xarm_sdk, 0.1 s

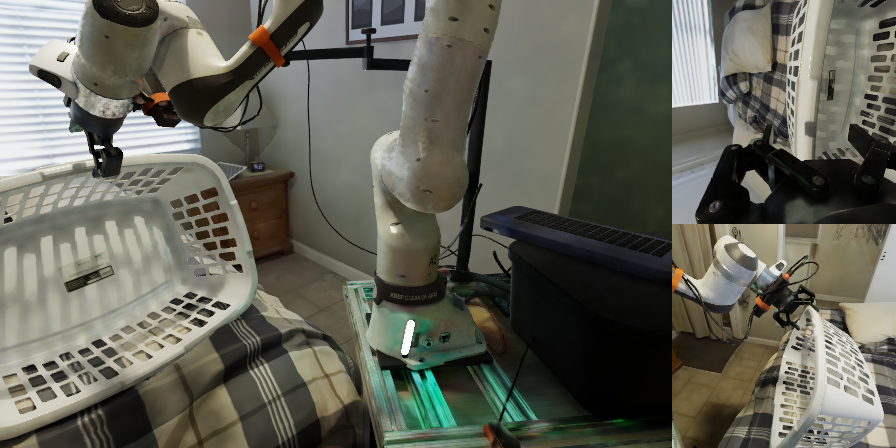R 565 -107 387, 53 -58 -62, -46 41 -79, 86. Camera 188 656 513, -9 -94 -34, -100 9 0
arm.set_servo_cartesian([565.0, -107.1, 387.1, -128.1, -2.9, -135.7])
arm.set_gripper_position(850)

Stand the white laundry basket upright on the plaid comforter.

arm.set_servo_cartesian([582.6, -119.5, 368.5, -125.2, -2.9, -135.9])
